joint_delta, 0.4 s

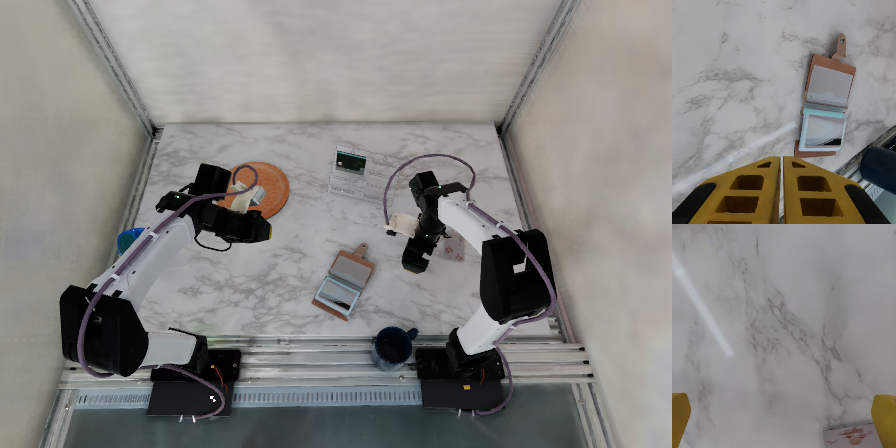R joints 15 93 61 -56 -3 -54, 271 -228 60, 1 6 -100, 92 -39 -1, 92. L joints -14 77 60 -50 32 -10, 261 140 163, 18 -61 -78, -27 -79 55, 0. Camera -173 -10 954, 51 -1 -86, -1 -100 1

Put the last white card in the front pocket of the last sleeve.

R288573553504530171501
